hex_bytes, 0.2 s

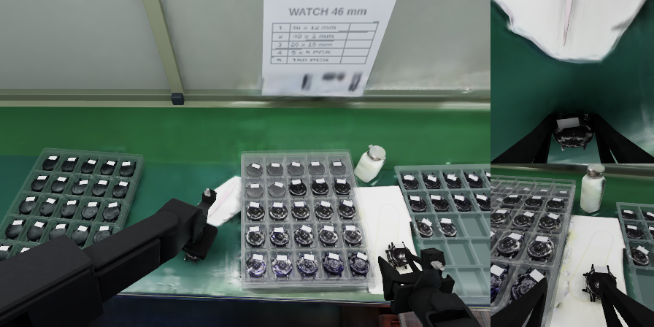R 285 622 168, -12 51 85, 99 -1 14, 54. L -133 697 225, 0 100 0, 92 0 -40, 44. Camera 670, -2 84 55, 100 3 0

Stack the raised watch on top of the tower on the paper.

82E6FD8188077E27CA72A7FE7F77C080A8177EC9F3
